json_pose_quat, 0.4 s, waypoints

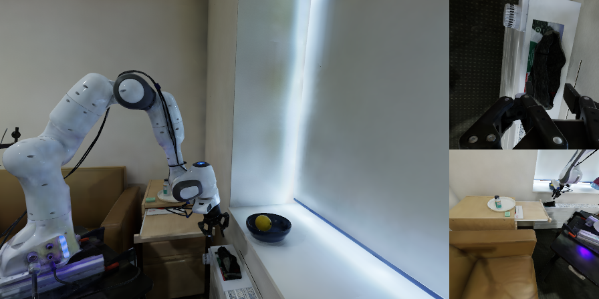R 505 -283 64, 24 -7 -97, 81 -54 24, 42. Camera -198 -848 586, 79 60 -15, 61 -79 2
{"arm": {"position": [0.505, -0.283, 0.064], "rotation": [0.087, 0.874, 0.470, 0.091], "gripper": 0.042}}

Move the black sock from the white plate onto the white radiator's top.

{"arm": {"position": [0.500, -0.279, 0.067], "rotation": [0.085, 0.872, 0.473, 0.094]}}
